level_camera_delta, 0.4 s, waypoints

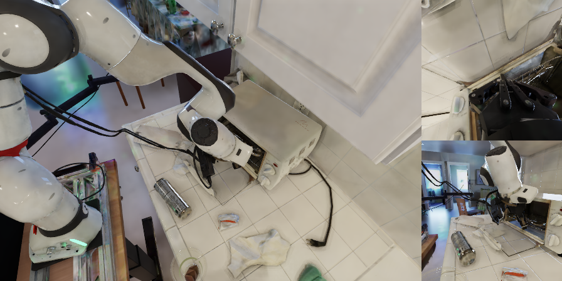R 105 697 474, 35 86 38, -24 -31 92, 0. Camera 755, 0 79 62, 100 0 0

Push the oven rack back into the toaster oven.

R518496528500500499500
